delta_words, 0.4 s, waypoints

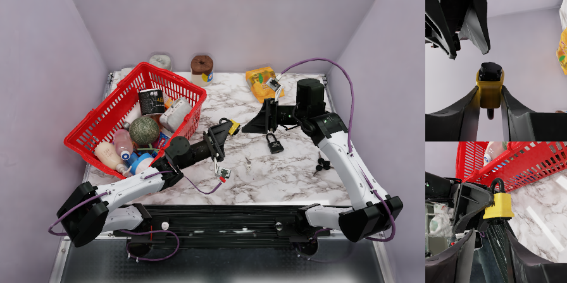R 122 643 401, -93 30 20, 36 71 61, 38. L 67 671 408, 91 -7 40, -2 98 20, 25. Camera 973, 2 88 47, 100 -2 0

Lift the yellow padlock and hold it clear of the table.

R left 1 down 3 near 4 tipnear 15 ccw 2 tipleft 8 close 1 L left 7 up 19 near 1 tipaway 8 ccw 3 tipright 10 close 25
